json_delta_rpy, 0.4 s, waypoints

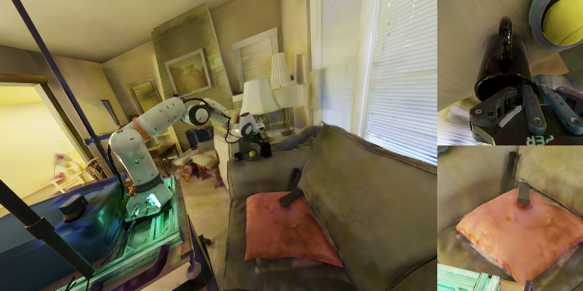R 822 215 329, 39 14 -91, -32 95 1, 9. Camera 198 -647 797, 27 90 -34, 90 -36 -25

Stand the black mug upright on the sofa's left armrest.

{"arm": {"position": {"x": 2.7, "y": -0.8, "z": -1.0}, "rotation": {"roll": -0.2, "pitch": -0.4, "yaw": 0.0}, "grip": 0.45}}
